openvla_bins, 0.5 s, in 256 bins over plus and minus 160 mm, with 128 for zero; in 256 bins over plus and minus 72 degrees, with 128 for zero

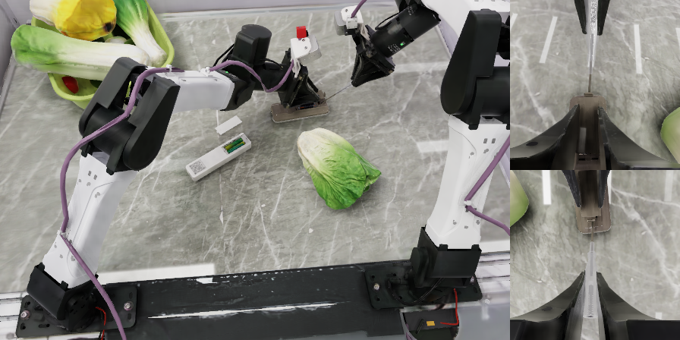R 214 -198 816, -67 42 61, -9 -86 50, 14. L 132 -173 840, 95 0 31, 16 85 -50, 22. Camera 715, 0 -49 -87

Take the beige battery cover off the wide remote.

138 119 105 132 131 131 0 127 120 120 129 134 125 50
